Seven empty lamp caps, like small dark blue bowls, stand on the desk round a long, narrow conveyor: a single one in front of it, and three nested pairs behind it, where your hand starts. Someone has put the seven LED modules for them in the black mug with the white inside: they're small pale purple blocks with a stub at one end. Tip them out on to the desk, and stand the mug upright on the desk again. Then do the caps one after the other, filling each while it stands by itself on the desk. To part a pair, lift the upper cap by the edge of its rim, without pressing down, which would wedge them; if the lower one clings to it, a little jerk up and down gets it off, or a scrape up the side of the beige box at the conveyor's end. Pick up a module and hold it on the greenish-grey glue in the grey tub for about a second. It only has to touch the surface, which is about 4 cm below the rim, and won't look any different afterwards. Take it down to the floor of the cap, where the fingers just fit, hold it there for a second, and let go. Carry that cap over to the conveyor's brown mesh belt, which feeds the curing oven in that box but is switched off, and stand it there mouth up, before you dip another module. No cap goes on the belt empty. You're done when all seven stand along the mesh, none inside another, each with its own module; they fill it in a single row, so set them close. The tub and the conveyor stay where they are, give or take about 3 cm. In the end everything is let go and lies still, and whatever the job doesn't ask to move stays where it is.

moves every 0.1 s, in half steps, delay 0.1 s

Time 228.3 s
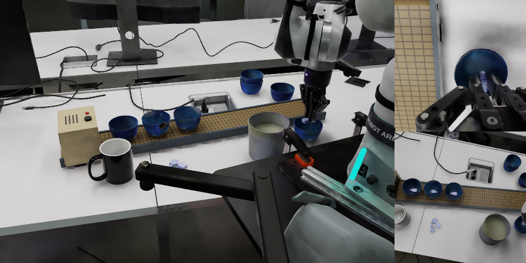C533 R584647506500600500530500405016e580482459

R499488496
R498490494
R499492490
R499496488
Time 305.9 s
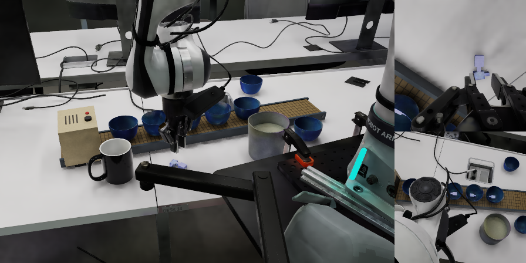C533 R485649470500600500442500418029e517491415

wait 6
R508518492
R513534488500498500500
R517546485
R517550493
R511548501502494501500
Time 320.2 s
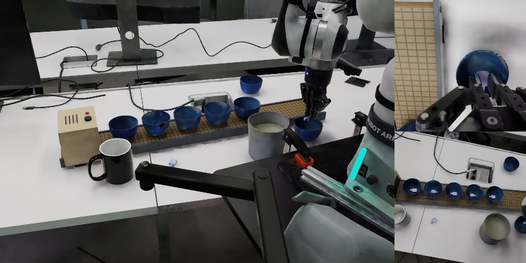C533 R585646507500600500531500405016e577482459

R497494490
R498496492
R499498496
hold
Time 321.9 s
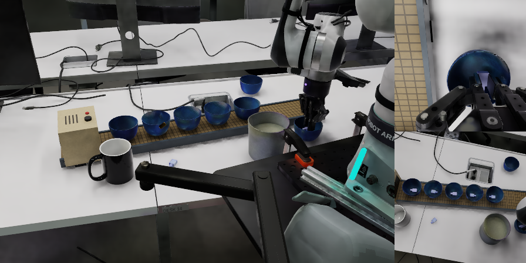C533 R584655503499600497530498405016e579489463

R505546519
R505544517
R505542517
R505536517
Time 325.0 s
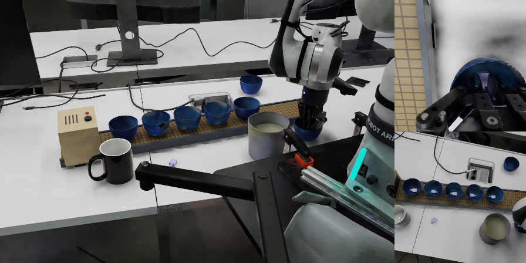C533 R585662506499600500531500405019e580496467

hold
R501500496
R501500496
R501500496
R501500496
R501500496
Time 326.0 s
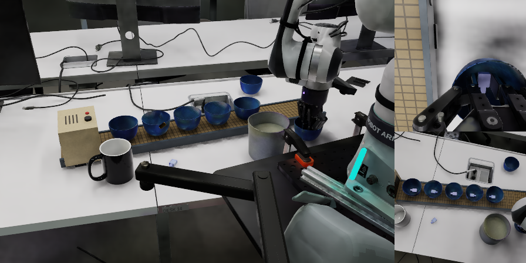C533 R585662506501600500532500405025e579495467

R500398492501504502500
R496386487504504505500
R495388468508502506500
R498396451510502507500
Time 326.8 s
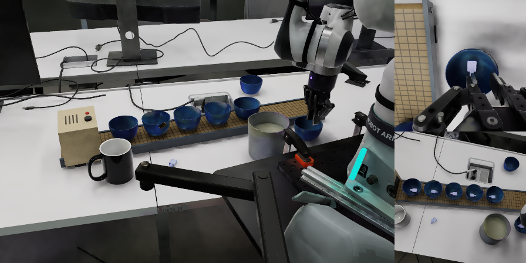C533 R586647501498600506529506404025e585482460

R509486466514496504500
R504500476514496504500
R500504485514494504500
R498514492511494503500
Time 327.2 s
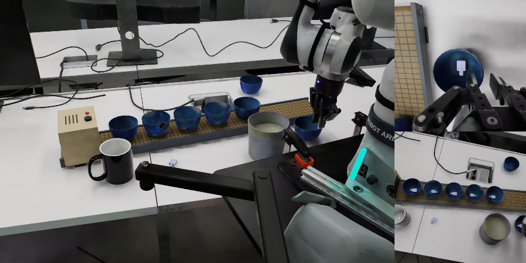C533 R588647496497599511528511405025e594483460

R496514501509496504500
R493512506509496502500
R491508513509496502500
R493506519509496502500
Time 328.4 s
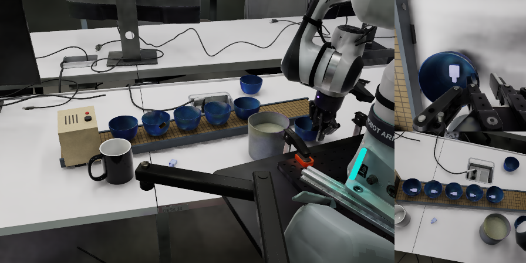C533 R588656494496599513529514405025e601493464

R496482516507496502500
R497484511507498502500
R500486506
R502490499
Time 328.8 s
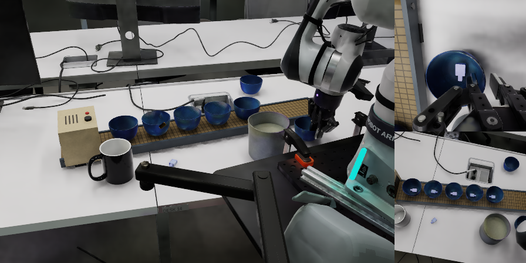C533 R588655497495599516530517406025e602493464

R500494494
R498496492
R498496492
R499496496
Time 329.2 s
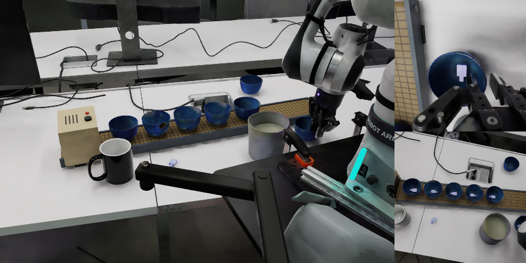C533 R588654497494598517530518406025e603493464

R499496498
R500496500
R501496502
R501496502
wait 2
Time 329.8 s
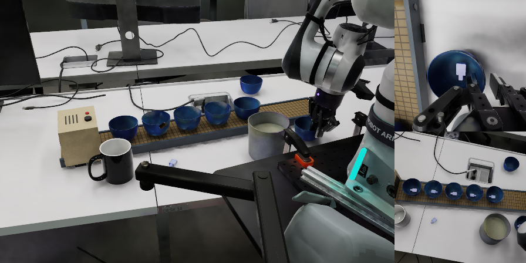C533 R588654496494598517530518406025e603493464

hold
hold
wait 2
R499500498498500501475
R499500498498500501475
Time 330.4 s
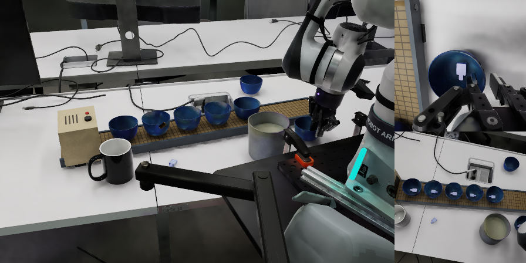C533 R588653496495598517530518406023e603492464

R499500498498500501477
R499502498498500501488
R502502499
hold
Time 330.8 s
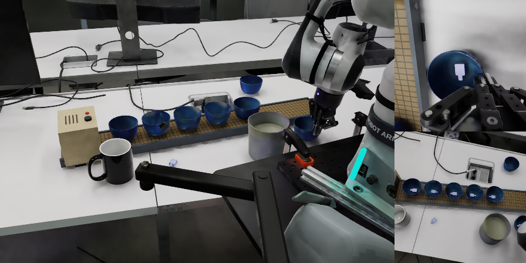C533 R587654496494598517530518406003e603492464

hold
hold
hold
hold
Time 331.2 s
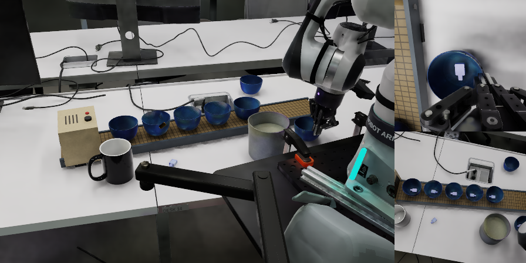C533 R588654496494599516530517406003e603492463

hold
R497476505
R494452508
R485436519
R476424525
R463428538
R453434547
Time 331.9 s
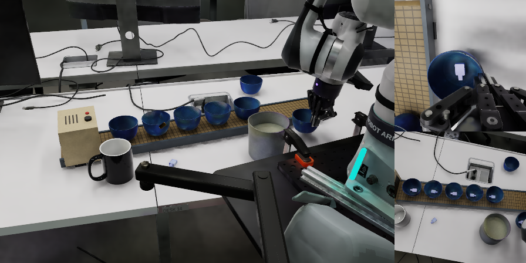C533 R585647500493598516530517406003e599485460

R462452536
R457468547
R456482558
R458490564
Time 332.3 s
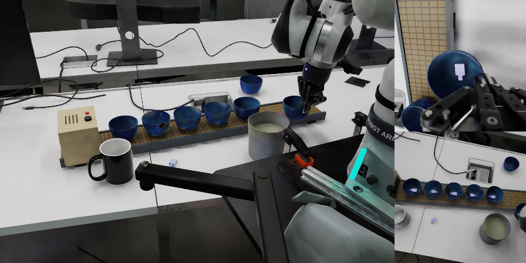C533 R578639506494599516531517406003e589478457

R452500572
R450508572
R455514567
R472518547
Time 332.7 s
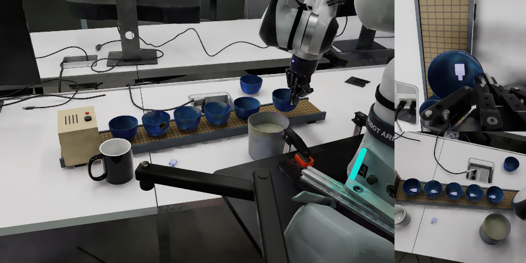C533 R572637514494599516531517406003e581477456

R480530539
R486540533
R488544532
R490542530
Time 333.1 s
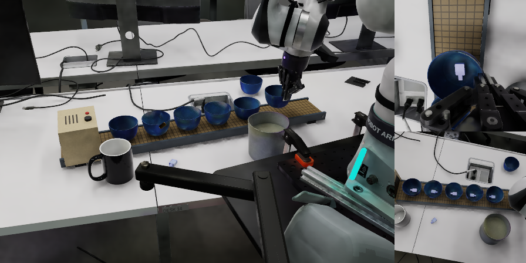C533 R566637520494599516531517406003e575479456

R492542523
R497542518
R500544515
R500544515
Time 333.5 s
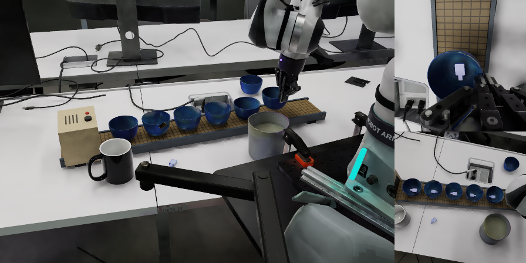C533 R565639522494599516531517406003e574481458

R500544515
R500542515
R501536512
R501530512
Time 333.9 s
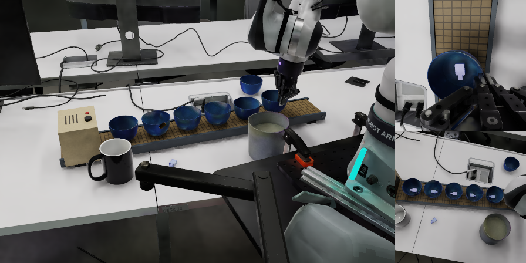C533 R565642522494599515531516406003e574484460

R501524512
R501522512
R501522510
R503522510
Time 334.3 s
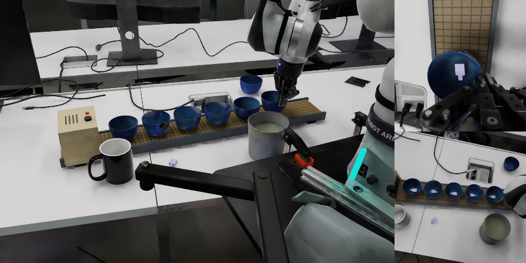C533 R565643522494599515531516406003e573485460

R502520508
R502516508
R500510506
R499502504
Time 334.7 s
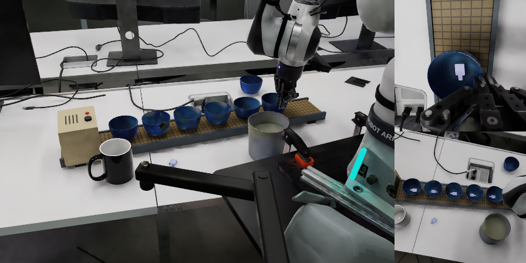C533 R565646523495599516529517406003e573487462

hold
hold
hold
hold
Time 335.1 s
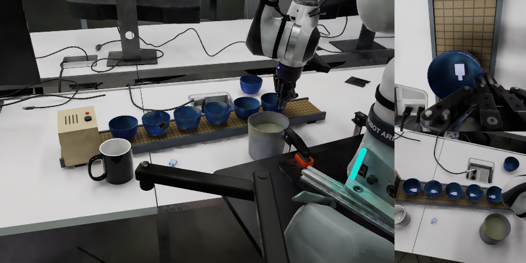C533 R565646524495599516530517406003e573488462

hold
hold
hold
hold
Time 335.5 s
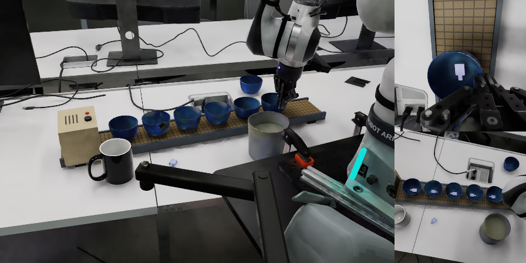C533 R565646524494599516530517406003e574488462

hold
R499498496500500500521
R499498496500500500521
R499498496499500498520
R501498498499500498510
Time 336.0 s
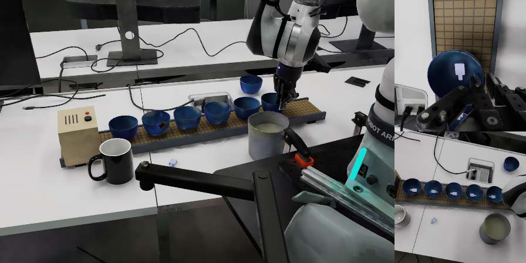C533 R565646524494599516530517406019e574488462

hold
hold
hold
hold
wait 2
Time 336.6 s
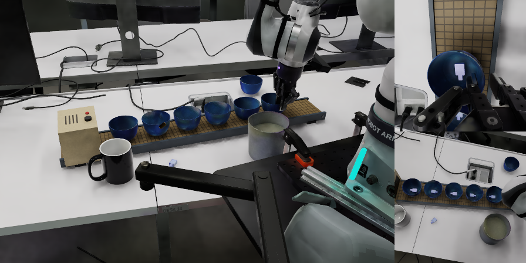C533 R565646524495599516530517406025e573488462

hold
R500474494
R502448491
R499438498
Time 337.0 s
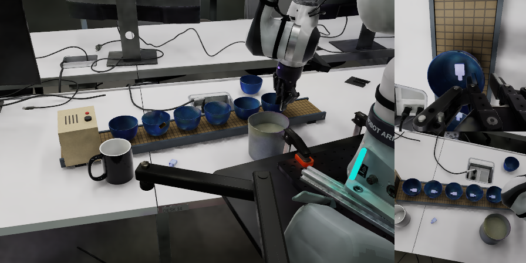C533 R565645524495599517531517406025e572487461

R495436505
R488446524
R485456542
R481472564
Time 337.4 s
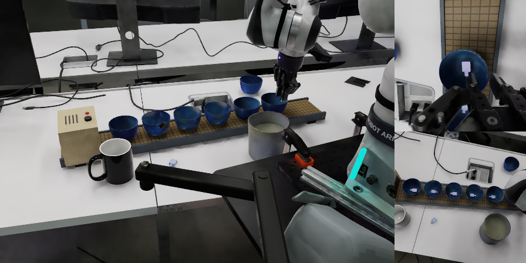C533 R565638526496598517531518407025e571482458

R476486586
R476496592
R478510600
R479524604
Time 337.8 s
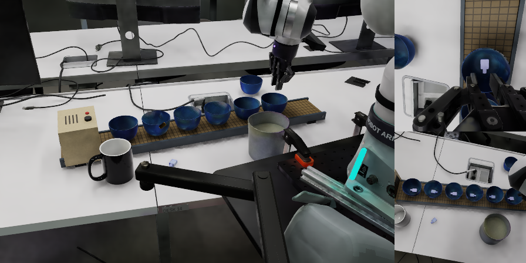C533 R562633535495598517530518406025e568481456

R482532605
R481538607
R479542610
R481542609
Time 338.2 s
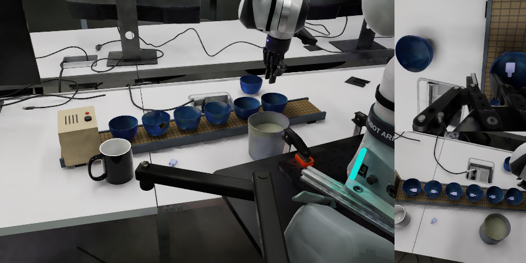C533 R559634549494598517530518406025e565488460

R482546607
R484546598
R487544587
R492540575
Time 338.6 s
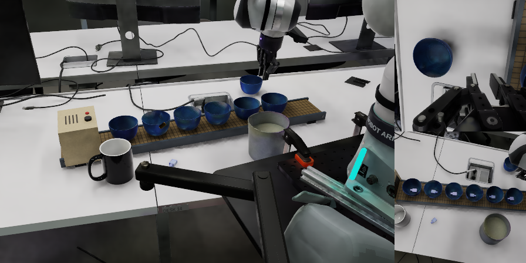C533 R556636560494598516530517406025e563497464

R495536564
R497530549
R499530542
R502528535
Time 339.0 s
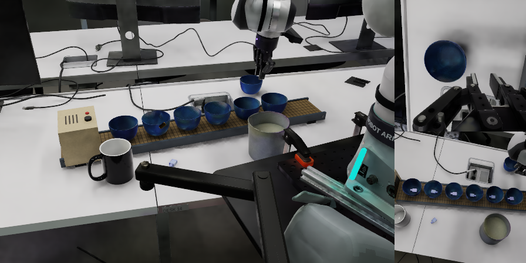C533 R554640569494598517530518406025e563505467

R503528532
R502528530
R504528530
R504528530
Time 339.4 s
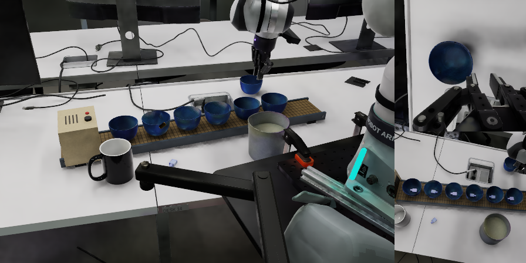C533 R553641571494598517530518406025e563508468

R505526526
R508522521
R509520516
R510516512
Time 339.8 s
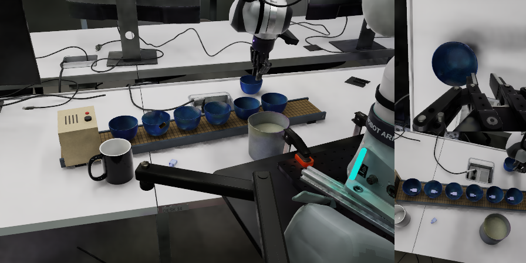C533 R552643574494598517531518406025e562511468

R510514512
R511514509
R509514510
R508512508
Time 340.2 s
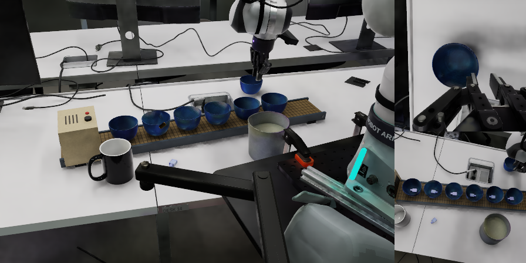C533 R552643574495599516531517406025e563512469

R504506505
hold
R494498500
R493496498
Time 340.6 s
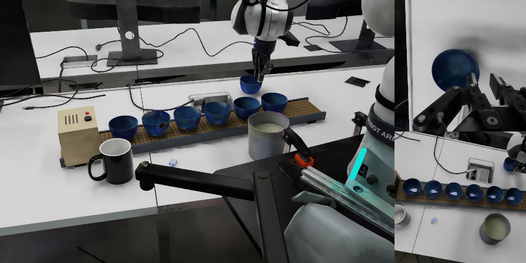C533 R554645575496599516530517406025e564515469

R495498497
R499498496
R501498496
R501498498
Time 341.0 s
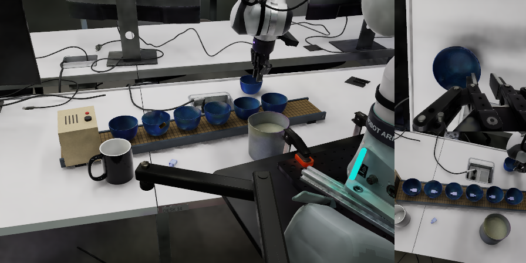C533 R553645575495599516530517406025e564515469

R501498498
R501498496
R499498496
R499498496
R499512502
R498522507
R498526509
R499532511
R497534513
R498534515
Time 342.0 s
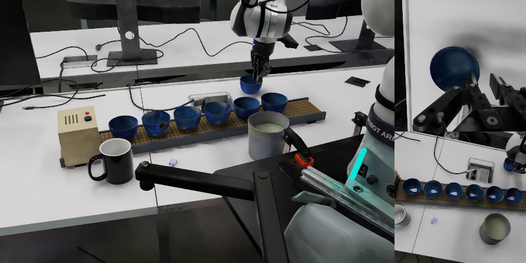C533 R553647575495599515530516406025e564517470

R496532516
R497530518
R496528516
R496528516
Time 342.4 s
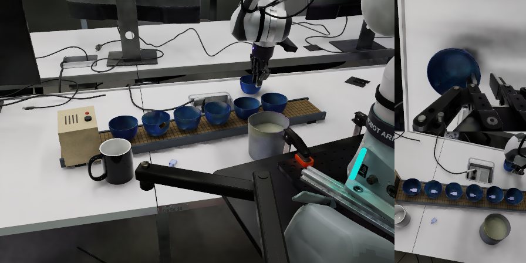C533 R553650575495599515530516406025e564520470

R497522513
R497516513
R497512511
R497510511
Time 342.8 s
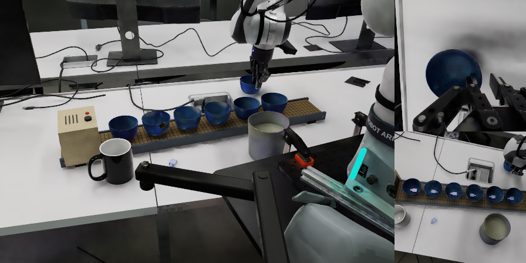C533 R553653576495599515530516406025e564522470

R498508509
R498508509
R498508509
R500508506
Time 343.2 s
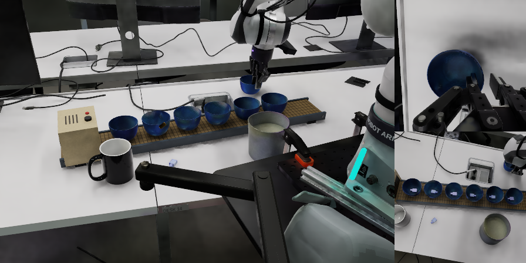C533 R553653577495599516530516406025e564523471

R499504504
hold
hold
hold
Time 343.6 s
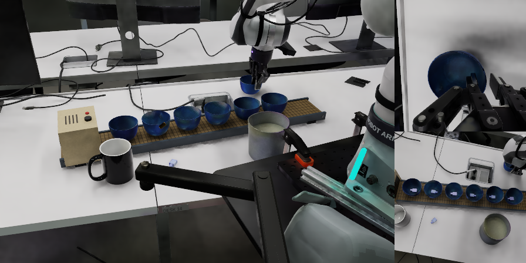C533 R553654578495599516530517406025e564525471

hold
hold
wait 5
R501500498500500500475
R501500498500500500475
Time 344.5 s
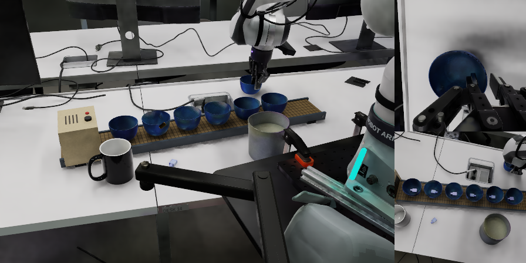C533 R552654578495599516530517406023e564525471

R501500498500500500478
R501500498500500500488
R501500498500500500495
R501500498500500500495
